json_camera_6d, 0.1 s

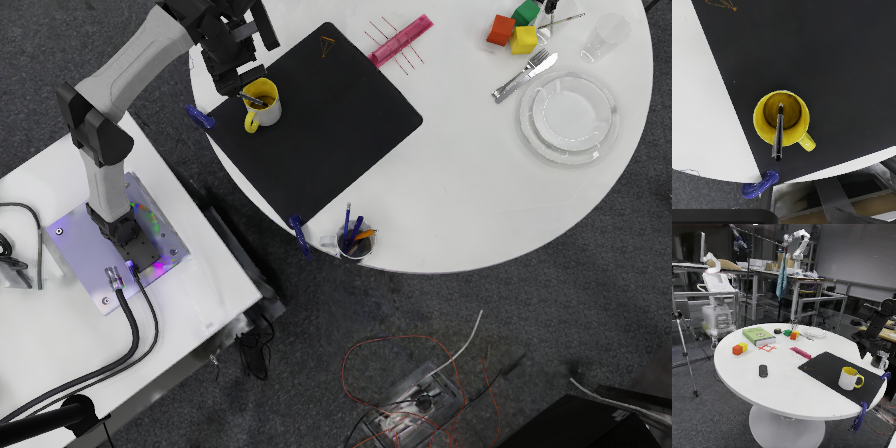R -228 -299 1063, 19 11 98, 37 91 -18, 74. Camera 1208, 1 -20 -98
{"arm": {"position": [-0.228, -0.299, 1.063], "rotation": [0.912, -0.389, -0.131, 0.365, 0.914, -0.176], "gripper": 0.074}}

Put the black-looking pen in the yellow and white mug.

{"arm": {"position": [-0.230, -0.302, 1.058], "rotation": [0.910, -0.390, -0.138, 0.365, 0.914, -0.175], "gripper": 0.074}}
